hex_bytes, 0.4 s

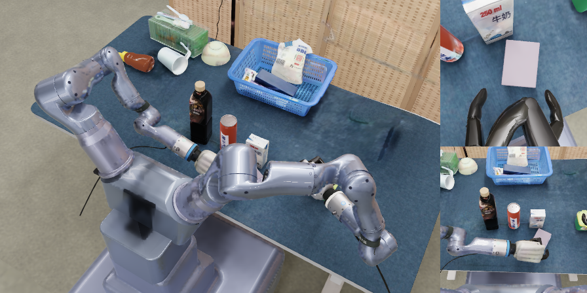R 288 1050 799, 35 71 61, -86 0 51, 89, tips -37 79 129, -49 152 135, -46 76 90, -56 72 72, -63 75 50. L 34 1142 842, 33 92 21, 59 -3 -81, 89, tips 30 77 130, 44 151 136, 39 78 83, 46 79 64, 56 80 46. Camera 1207, 0 77 64, 100 0 0

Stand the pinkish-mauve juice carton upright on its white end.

80080080080080080004A8008008008008008008008008008008008008008008007D386B8E97A58B691E000800800800800800800800800800800800800800800800
